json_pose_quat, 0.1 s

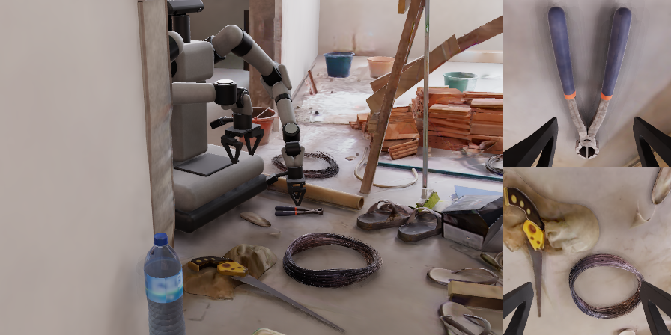R 356 -175 332, -1 1 -100, 0 100 1, 89. L 354 187 55, 9 4 -99, -54 84 -1, 65. Camera 1239 -1474 866, -52 79 -34, 84 55 0
{"right": {"position": [0.356, -0.175, 0.332], "rotation": [0.004, -0.002, -1.000, -0.006], "gripper": 0.089}, "left": {"position": [0.354, 0.187, 0.055], "rotation": [0.051, -0.279, 0.959, 0.009], "gripper": 0.065}}

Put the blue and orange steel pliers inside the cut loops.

{"right": {"position": [0.356, -0.173, 0.334]}, "left": {"position": [0.356, 0.177, 0.052], "rotation": [0.051, -0.261, 0.964, 0.008], "gripper": 0.066}}
